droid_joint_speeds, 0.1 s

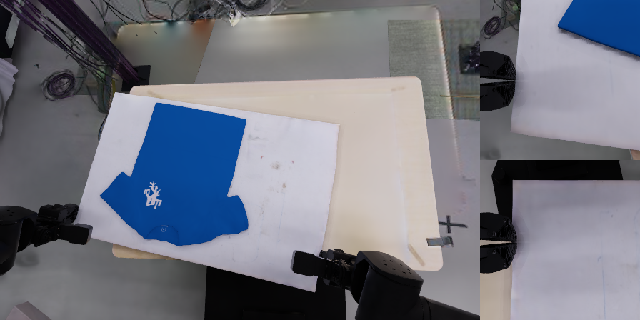R joints -19 -47 73 -127 -10 75 19, 179 -139 23, 0 15 -99, 98 -20 -3, 0. L joints 98 116 20 -65 13 -1 -3, 303 650 18, 22 21 -95, -96 23 -17, 0. Camera 297 -3 881, 20 12 -97, 2 -99 -12

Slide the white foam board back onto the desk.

[0.57, -0.14, -0.41, -0.13, -0.15, -0.10, -0.31, 1.00, 0.02, 0.22, 0.06, 0.05, -0.07, 0.06, 0.02, 1.00]
